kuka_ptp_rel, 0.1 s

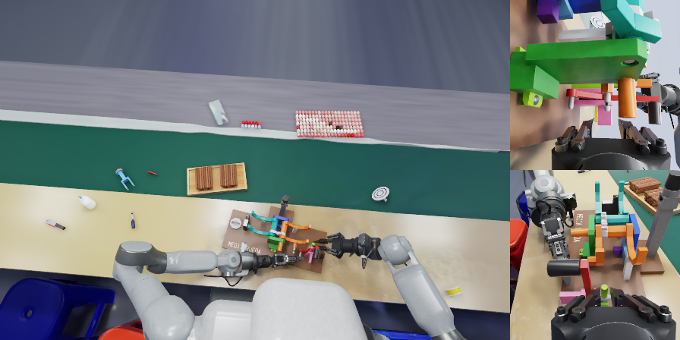R joints 90 -21 -139 113 29 -13 -62, 330 -198 103, 13 73 -67, 98 -17 0, 17. L joints 16 -47 75 -101 -126 2 25, 272 -139 79, 16 -98 -9, -1 -9 100, 38. Camera 69 37 1256, 44 2 -90, 8 -100 1

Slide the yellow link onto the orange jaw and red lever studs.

R: PTP_REL {A1 -0.20, A2 0.00, A3 0.31, A4 0.02, A5 0.04, A6 -0.02, A7 -0.08}
R: GRIP(16.3)
L: GRIP(38.8)
